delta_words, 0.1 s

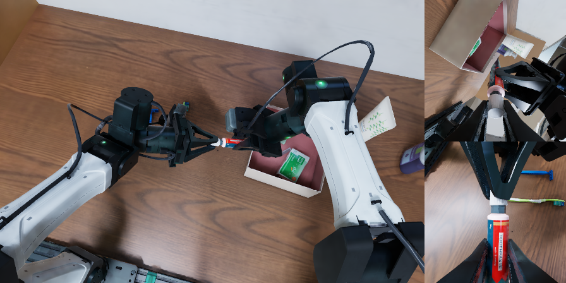R 56 583 206, -69 72 -6, -6 2 100, 22. L -3 566 201, 93 36 7, 29 -84 46, 18. Camera 760, 0 94 34, 100 0 0

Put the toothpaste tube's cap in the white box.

R left 3 up 1 near 1 ccw 1 tipleft 1 close 7 L left 2 near 1 tipnear 27 ccw 10 tipright 2 close 6
